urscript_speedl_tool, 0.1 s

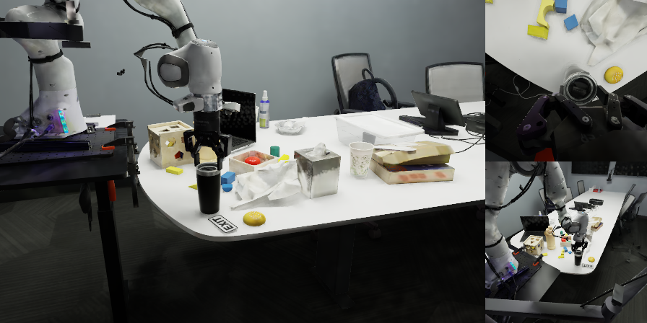R -99 414 1063, 0 100 0, 92 0 -39, 70. Camera 559, 0 35 94, 100 0 0

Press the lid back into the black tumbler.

speedl(in_tool([-0.007, 0.017, -0.051, 0.03, 0.01, 0.05]), a=5)
rq_move(7)
